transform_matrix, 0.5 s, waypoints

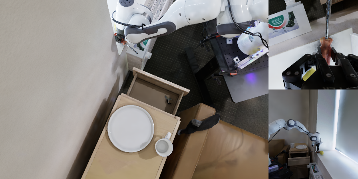R 717 -246 257, 15 6 -99, 84 52 15, 29. Camera 797 292 1451, -5 -18 -98, -96 29 0
matrix: -0.520 0.842 0.145 0.717 0.854 0.517 0.058 -0.246 -0.026 0.154 -0.988 0.257; gripper: 0.029

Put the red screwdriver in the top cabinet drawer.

matrix: -0.520 0.842 0.146 0.711 0.853 0.519 0.049 -0.243 -0.034 0.150 -0.988 0.290; gripper: 0.000
